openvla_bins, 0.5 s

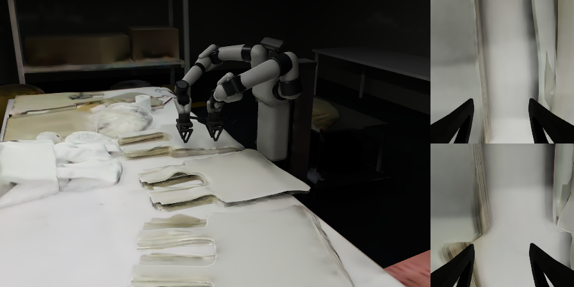R -152 -23 2146, -2 94 35, 27 34 -90, 54. L -6 -32 2187, 0 94 35, 29 33 -90, 53. Camera 820, 0 -94 -34

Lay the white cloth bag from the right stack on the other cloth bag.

123 123 137 128 134 130 157 124 124 133 128 135 131 155
